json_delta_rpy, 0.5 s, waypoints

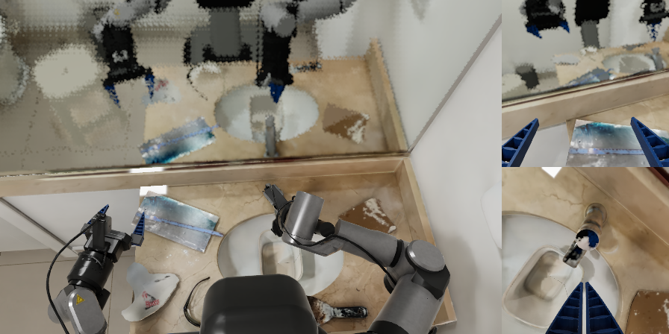R 421 -154 146, 38 1 -93, 57 -79 22, 3. L 443 311 216, 93 -26 -26, -27 -96 -1, 101. Camera 17 -22 1259, 46 -2 -89, -6 -100 -1

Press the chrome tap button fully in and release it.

{"right": {"position": {"x": 34.9, "y": 28.4, "z": -3.2}, "rotation": {"roll": -4.7, "pitch": -1.7, "yaw": 9.5}, "grip": 0.01}}
